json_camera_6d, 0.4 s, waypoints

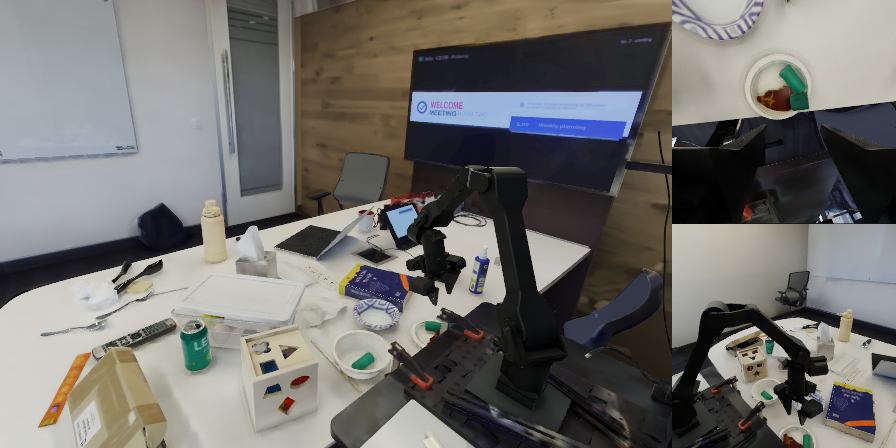R 301 205 929, 24 92 31, 78 -37 51, 61. Camera 659, 4 -94 -35
{"arm": {"position": [0.301, 0.205, 0.929], "rotation": [-0.581, -0.124, 0.804, 0.779, -0.371, 0.506], "gripper": 0.061}}

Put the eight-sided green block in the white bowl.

{"arm": {"position": [0.337, 0.279, 0.971], "rotation": [-0.732, 0.077, 0.677, 0.580, -0.449, 0.679], "gripper": 0.061}}
